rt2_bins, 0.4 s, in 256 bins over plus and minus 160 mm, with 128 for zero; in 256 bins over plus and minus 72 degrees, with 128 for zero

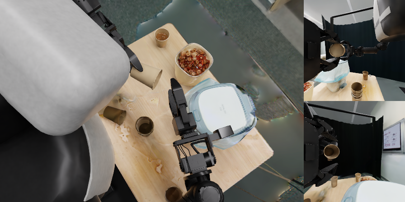R 329 34 355, 31 95 0, 0 0 -100, 92. L 270 110 356, 14 -99 0, 1 0 -100, 56. Camera 130 -164 1041, 16 25 -95, 83 -55 0

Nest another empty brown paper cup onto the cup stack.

0 115 156 129 128 128 126 1 128 128 128 128 128 128 144
